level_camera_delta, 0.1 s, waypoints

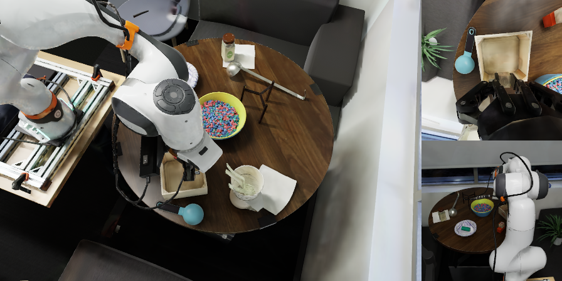R -51 711 268, 2 100 1, -6 -1 100, 30. Camera 817, 0 90 44, 100 -1 0

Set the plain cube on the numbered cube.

R499491495498500503471
